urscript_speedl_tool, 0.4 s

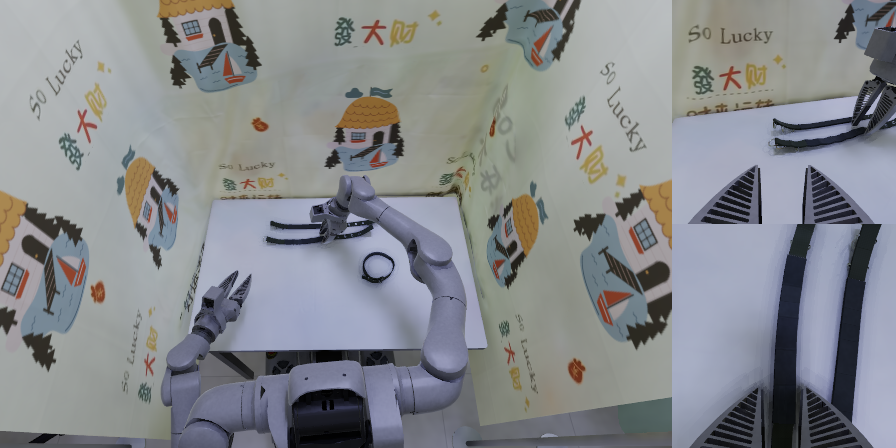R -59 1245 680, -31 95 0, -20 -7 98, 32. L -310 1121 467, 23 44 87, 97 -1 -26, 38. Camera 1272, -1 86 51, 100 1 0

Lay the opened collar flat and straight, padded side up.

speedl(in_tool([0.014, 0.002, -0.055, 0.00, 0.00, 0.01]), a=5) # right
rq_move(182) # right
speedl(in_tool([0.000, 0.000, 0.000, 0.00, 0.00, 0.00]), a=5) # left
rq_move(170) # left
